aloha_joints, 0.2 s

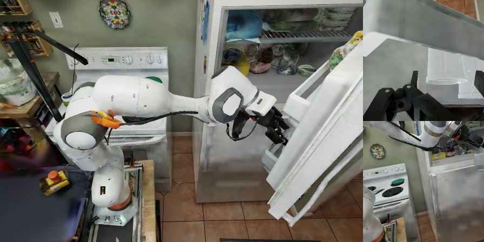R joints 2 -11 0 -117 -43 149 55, 669 -24 384, 72 -34 -60, 42 91 -1, 76. Camera 242 -431 925, 8 69 -72, 99 -12 0
[0.033, -0.195, -0.006, -2.033, -0.748, 2.596, 0.955, 0.86]

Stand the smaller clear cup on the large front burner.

[0.010, -0.107, -0.007, -1.967, -0.808, 2.645, 1.016, 0.85]
